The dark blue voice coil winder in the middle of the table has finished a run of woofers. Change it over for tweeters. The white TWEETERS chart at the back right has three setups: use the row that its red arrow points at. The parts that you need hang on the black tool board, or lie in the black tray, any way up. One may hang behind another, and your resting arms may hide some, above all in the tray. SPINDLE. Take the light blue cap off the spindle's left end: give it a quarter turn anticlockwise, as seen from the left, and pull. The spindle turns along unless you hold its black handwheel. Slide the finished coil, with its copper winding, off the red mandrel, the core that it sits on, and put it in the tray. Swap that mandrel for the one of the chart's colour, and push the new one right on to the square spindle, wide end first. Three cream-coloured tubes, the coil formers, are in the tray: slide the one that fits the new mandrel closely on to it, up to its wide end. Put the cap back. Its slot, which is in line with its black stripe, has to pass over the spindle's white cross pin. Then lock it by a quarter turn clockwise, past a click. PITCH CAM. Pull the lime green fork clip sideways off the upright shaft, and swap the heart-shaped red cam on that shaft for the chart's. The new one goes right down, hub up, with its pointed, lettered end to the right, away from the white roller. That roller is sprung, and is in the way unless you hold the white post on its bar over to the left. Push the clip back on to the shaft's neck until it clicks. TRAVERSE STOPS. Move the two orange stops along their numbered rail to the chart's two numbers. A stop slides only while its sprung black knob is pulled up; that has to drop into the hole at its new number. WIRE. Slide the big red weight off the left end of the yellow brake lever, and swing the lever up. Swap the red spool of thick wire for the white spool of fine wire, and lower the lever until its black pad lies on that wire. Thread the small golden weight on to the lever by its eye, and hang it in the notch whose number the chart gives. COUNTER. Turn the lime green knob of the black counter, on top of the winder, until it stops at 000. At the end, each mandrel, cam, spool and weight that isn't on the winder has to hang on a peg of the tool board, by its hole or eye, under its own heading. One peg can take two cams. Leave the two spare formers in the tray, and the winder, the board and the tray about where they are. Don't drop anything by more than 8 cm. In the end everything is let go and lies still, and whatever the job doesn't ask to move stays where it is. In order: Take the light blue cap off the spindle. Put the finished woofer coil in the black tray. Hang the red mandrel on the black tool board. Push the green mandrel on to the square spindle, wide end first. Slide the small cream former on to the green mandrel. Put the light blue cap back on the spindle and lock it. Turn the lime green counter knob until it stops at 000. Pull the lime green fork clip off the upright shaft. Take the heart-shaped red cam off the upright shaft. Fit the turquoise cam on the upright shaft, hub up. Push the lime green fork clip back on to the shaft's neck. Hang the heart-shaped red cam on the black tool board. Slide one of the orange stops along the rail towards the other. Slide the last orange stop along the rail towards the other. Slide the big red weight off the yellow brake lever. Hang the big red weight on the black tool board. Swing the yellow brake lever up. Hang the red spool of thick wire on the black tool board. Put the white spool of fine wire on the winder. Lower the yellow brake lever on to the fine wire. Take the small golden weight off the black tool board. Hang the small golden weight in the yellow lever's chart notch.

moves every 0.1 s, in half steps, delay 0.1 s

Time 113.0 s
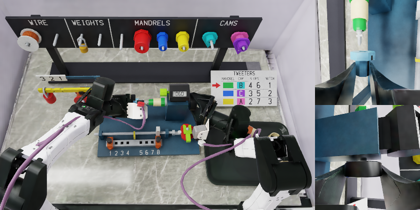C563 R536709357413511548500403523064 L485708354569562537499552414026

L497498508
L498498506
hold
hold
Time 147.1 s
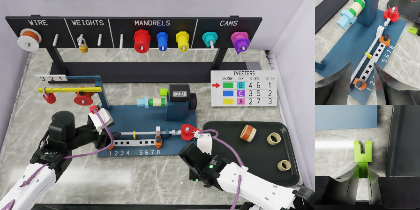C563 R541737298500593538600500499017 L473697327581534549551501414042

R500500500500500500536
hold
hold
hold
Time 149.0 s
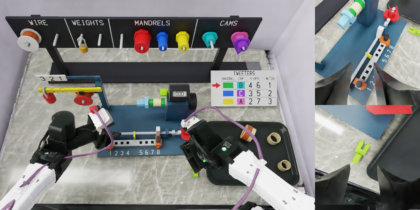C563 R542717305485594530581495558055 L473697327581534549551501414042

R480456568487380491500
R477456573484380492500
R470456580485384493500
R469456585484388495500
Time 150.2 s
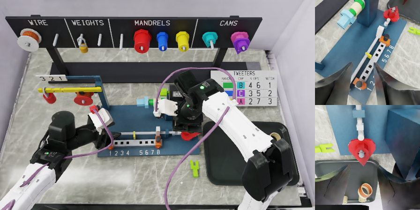C563 R534710333480598504499496600055 L473697327581534549551501414042

R492510495493498507500
R492510495491498506500
R493510493491498506500
R493510493491496506500
R493510493494496506500
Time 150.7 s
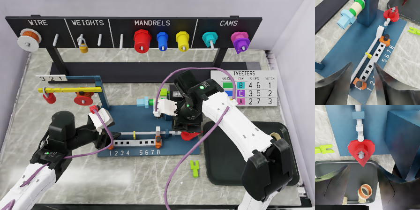C563 R533710333479598503499497600055 L473697327581534549551501414042

R494506494495498504500
R498504496
hold
hold
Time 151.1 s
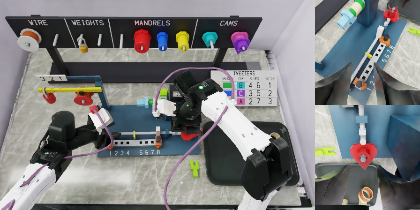C563 R532711332477597501498499600055 L473697327581534549551501414042

hold
hold
hold
R500516504502500501505
R496532509503500502505
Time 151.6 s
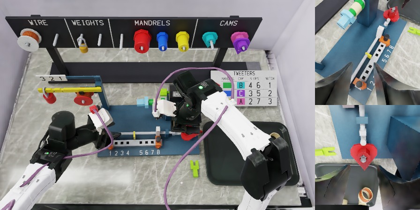C563 R532711332477597500498499600055 L473697327581534549551501414042

R496544509
R494548513
R494542513505500503500
R495536511
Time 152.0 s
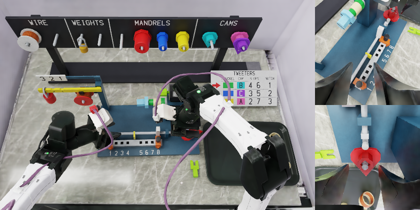C563 R533718331477597499497501600059 L473697327581534549551501414042

R495524511503500502500
R496514507
R495506508
R496502507
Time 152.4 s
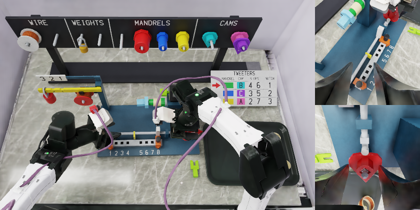C563 R533723331478597498497501600059 L473697327581534549551501414042

R496498507
R496498507
R497498505
R497498505
R497498505
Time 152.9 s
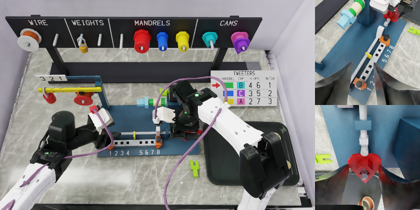C563 R533723331477597499497500600059 L473697327581534549551501414042

R498498503
hold
hold
hold
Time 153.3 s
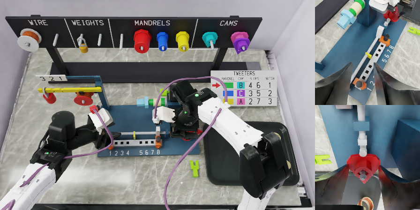C563 R532723332477597500497500600059 L473697327581534549551501414042

R500498500500500500460
R500498500500500500460
R500498500500500500460
R502498501500500500472
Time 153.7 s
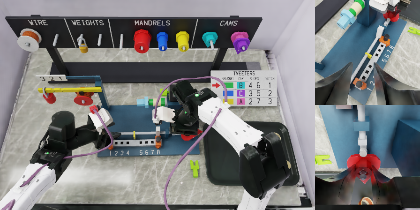C563 R532723332477597500497500600030 L473697327581534549551501414042

R500498500500500500471
R500498500500500500471
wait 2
R501498498
R502498497498500499490
R501476498500500500490
R500450500502500501490
R500438500
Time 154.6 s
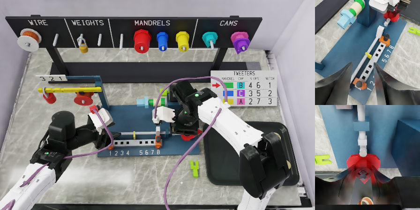C563 R532723332477597500497500600030 L473697327581534549551501414042

R501430498
R503428495
R505428492503500499490
R504414493
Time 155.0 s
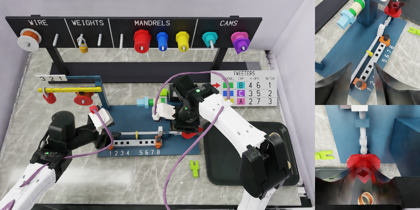C563 R532717332477597499497501600030 L473697327581534549551501414042

R502402494506502502490
R477416466509508501490
R457440434509512501490
R432480399509514504490
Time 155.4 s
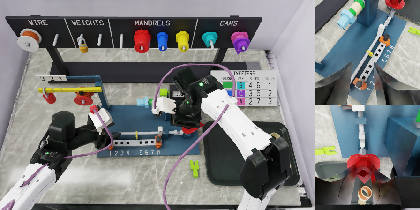C563 R531707332476597501498499600030 L473697327581534549551501414042

R415514381510514507490
R412548386510514507490
R411562402512516510490
R420584425511514509490
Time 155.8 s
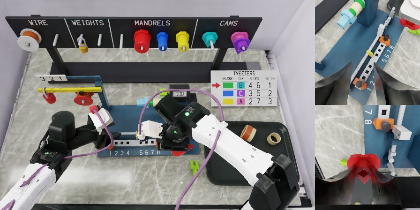C563 R519712311477597499497500600030 L473697327581534549551501414042

R433600442512514508490
R456592472510512507490
R472582492509510504490
R484560506508508503490
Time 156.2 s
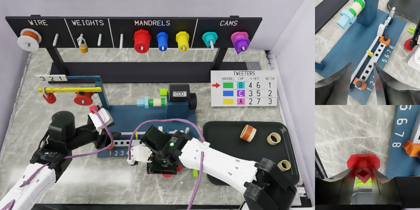C563 R513728298477597499498501600030 L473697327581534549551501414042

R491544506507506500490
R494526506504504500490
R496516507504502500490
R497512505
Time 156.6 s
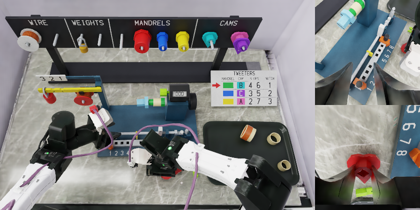C563 R512734298477597499499501600030 L473697327581534549551501414042

R499510502
R501510503
R501510503
R501508503
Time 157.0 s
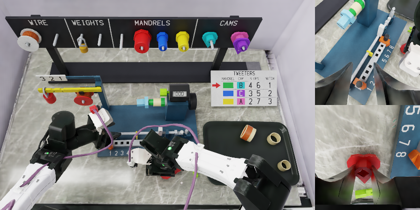C563 R512734298476597500500500600030 L473697327581534549551501414042

R501504503
hold
hold
hold
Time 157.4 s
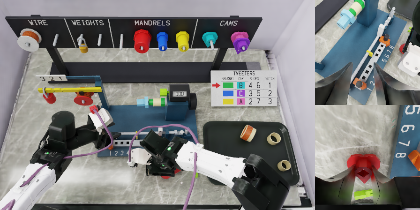C563 R512735299477597501500499600030 L473697327581534549551501414042

hold
hold
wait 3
R501500498499500502540
R501500498499500502540
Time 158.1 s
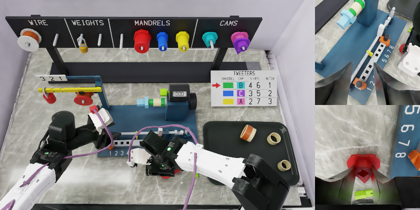C563 R512735299477597501500499600031 L473697327581534549551501414042

R501500498499500502539
R498498499499498502505
R497496501
R497496501
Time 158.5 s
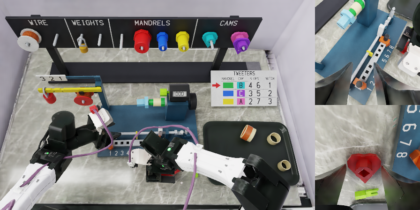C563 R513736299477597501500499600070 L473697327581534549551501414042

R497496501
R497496501
R498498499
R501498498500500500500
R502476501 L503490502504502498500
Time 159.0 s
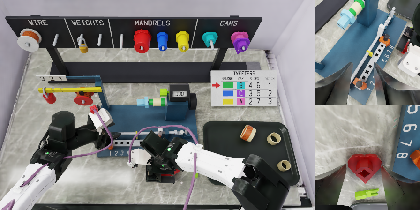C563 R512736298477597500500500600070 L473697327581534549551501414042

R502454504 L506482506506502494500
R508428510503500502500 L560494510505524484500
R509402515506502506500 L613506513506544473500
R523386531518512516500 L646530513497556467500
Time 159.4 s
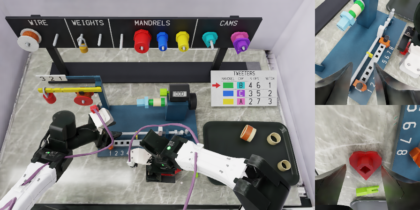C563 R513732298478598500500500600070 L476698327583532546548500412042

R537382546527524525500 L648530515496556466500
R553370570538536537500 L613498521501540469500
R560364584547546545500 L588474526508530472500
R563364593551552550500 L569464530511514479500
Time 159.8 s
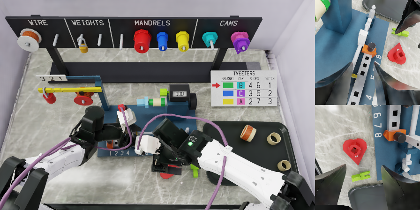C563 R517714305464592515511488599070 L495713328593529521527484405042

R560362598555554552500 L563468536510506485500
R554364604553552554500 L549472527508502488500
R550364606554550556500 L533472523505500492500
R547368611556550557500 L514474519506498494500
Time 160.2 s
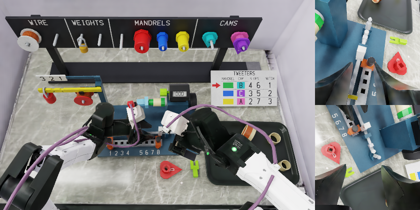C563 R527694318450573547540471587070 L503713330596524517521484403042

R546370613557550559500 L510474518506498494500
R545374618560550558500 L508476517506498494500
R549374622562552559500 L508478517506498494500
R552386626562552559500 L508478517508498495500
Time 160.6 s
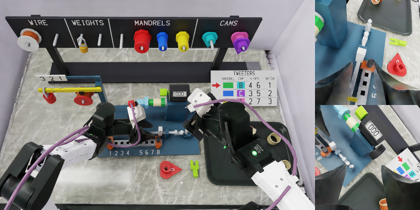C563 R535679333450546573566466566070 L504712330596523517521484404042

R553392627562554559500 L507480514507498497500
R553400627562552559500 L503488509
R554410626562552559500 L502496504
R559408622564552560500
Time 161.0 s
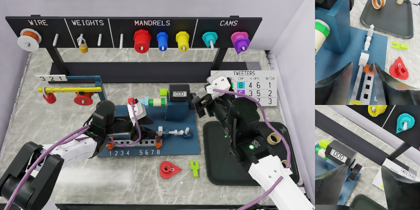C563 R541671351462517591586471542070 L505710333596521518521486403042

R563398617567554562500
R561398611565552561500
R562404607562550559500
R552414586552540548500
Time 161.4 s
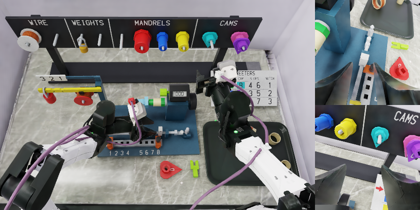C563 R546668369482493598597485517070 L505710333596521518522486403042

R542420568543532537500
R531440556527518525500
R521458559515508514500
R517478544508506510500 L491504496497500501500
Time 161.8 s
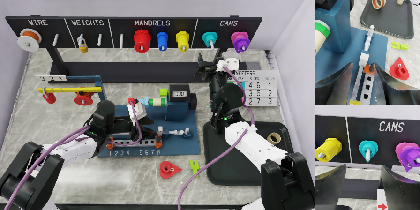C563 R549665381495479598600496504070 L505710333596521518522486403042

R511496524506506509500 L483508494494498501500
R503498509505504508500 L484510492
R504492505507504507500 L485510490
R508488505507504507500 L486510489
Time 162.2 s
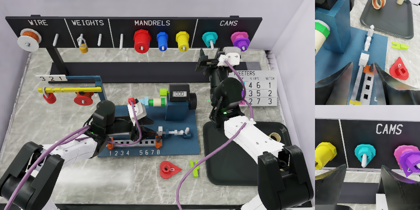C563 R551665385497479598600497503070 L505710333596521518522486403042

R508488505507504507500 L486508489
R509488504506504506500 L488508490
R507488504506504506500 L487506491
R507490504506504506500 L492500495
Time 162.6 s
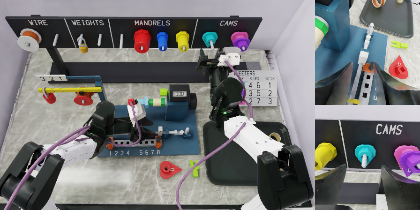C563 R551665385497479598600497503070 L504711332596522518522485404042

R505490503504504505500 L494496494
R506490502504504505500 L499494494
R504488500 L500496496
R503488499
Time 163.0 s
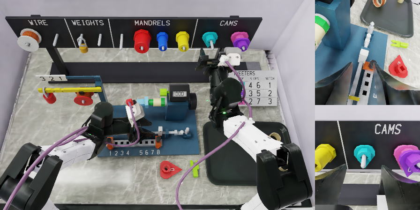C563 R551665385498477597600499502070 L503710332596522519523485404042

R500492500 L499504497
R499494502
R499496502
hold
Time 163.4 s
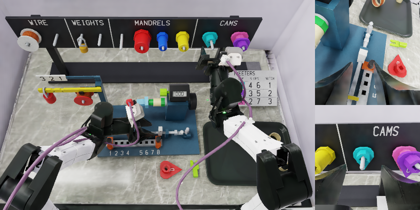C563 R552664385499476597600500501070 L503710331596522518522484404042

hold
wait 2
R497506515 L513506506
R497506531499498497500 L527512510503498499500
R497510546 L537518512
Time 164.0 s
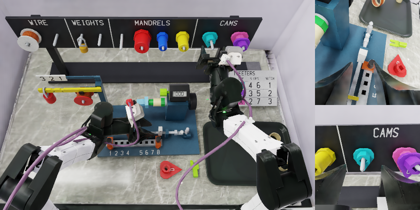C563 R551663386499476597600500501070 L503711331596522518522484404042

R496514547 L544524517
R499512542 L546518520
R501510536 L543506525507496497500
R498506525 L535496527508496495500
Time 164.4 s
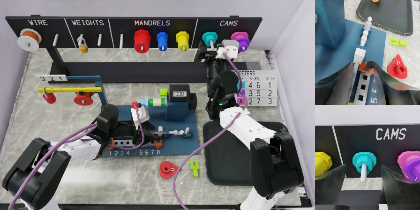C563 R551665393500476597600500500070 L507716330596524516521481404042

R499506516 L530494524507496497500
R499506509 L522492521507496497500
R498506506 L519492519508496498500
R500506504 L517494518508496498500
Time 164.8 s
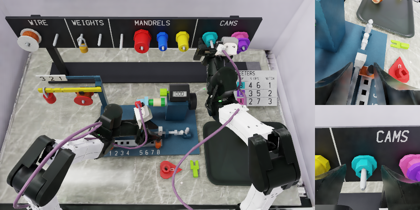C563 R551665396500475597600500500070 L509716331596524516521481404042

R500508504 L517494518508496498500
R498510503 L517494518508496498500
R498510503 L514494516507498497500
R499510502 L508494510
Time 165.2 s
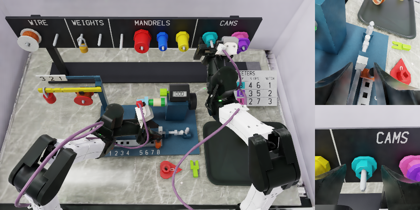C563 R551664396500475597600500501070 L510716332596523517522483404042

R499508502 L503496507
R500508500 L501498503
R500506500
hold
